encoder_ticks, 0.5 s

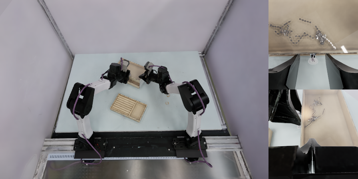R joints 23 113 58 43 -36 -9, 438 -16 121, 50 85 -18, 86 -50 3, 0. L joints -23 110 68 5 5 4, 461 96 83, 70 -40 -59, -50 -87 0, 51. Camera -177 4 972, 51 2 -86, -1 -100 -3
2307,3334,2709,2533,1641,1948,0,1785,3302,2821,2110,2110,2094,51

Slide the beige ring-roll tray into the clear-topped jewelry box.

2308,3343,2712,2502,1638,1941,0,1739,2983,2557,2070,2044,2016,52
